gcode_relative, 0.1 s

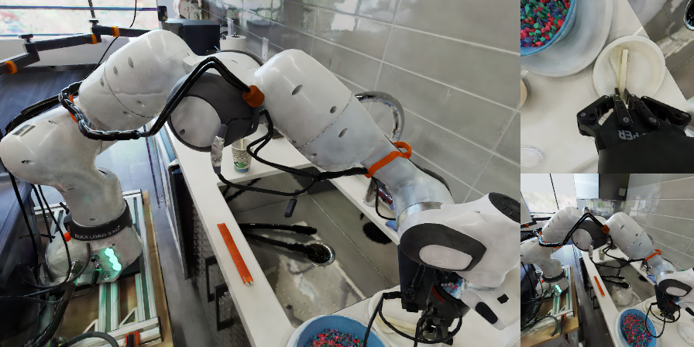R 595 -438 196, -1 1 -100, 65 76 0, 15. Camera 125 -607 806, 33 75 -57, 93 -37 5

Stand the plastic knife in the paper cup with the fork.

G91 G1 X-3.3 Y3.6 Z18.9 A0.0 B0.0 C0.0 S0.4
